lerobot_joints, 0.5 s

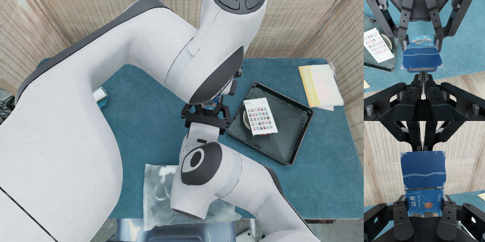R joints -15 -14 42 -149 -125 139 108, 530 -91 304, 95 -18 -24, -18 -98 1, 46. L joints -42 7 9 -105 6 127 110, 562 -93 368, 28 -5 -96, 19 98 0, 1. Camera 226 -19 863, 37 1 -93, 4 -100 1
{"right_j1.pos": -14.9, "right_j2.pos": -13.6, "right_j3.pos": 41.7, "right_j4.pos": -149.3, "right_j5.pos": -125.2, "right_j6.pos": 139.2, "right_j7.pos": 107.8, "right_grip.pos": 55, "left_j1.pos": -42.2, "left_j2.pos": 7.0, "left_j3.pos": 9.4, "left_j4.pos": -104.7, "left_j5.pos": 6.4, "left_j6.pos": 126.8, "left_j7.pos": 109.6, "left_grip.pos": 2}

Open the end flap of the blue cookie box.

{"right_j1.pos": -14.9, "right_j2.pos": -13.6, "right_j3.pos": 41.7, "right_j4.pos": -149.3, "right_j5.pos": -125.2, "right_j6.pos": 139.2, "right_j7.pos": 107.8, "right_grip.pos": 54, "left_j1.pos": -40.4, "left_j2.pos": 15.0, "left_j3.pos": 9.7, "left_j4.pos": -88.3, "left_j5.pos": -1.9, "left_j6.pos": 104.7, "left_j7.pos": 115.2, "left_grip.pos": 0}
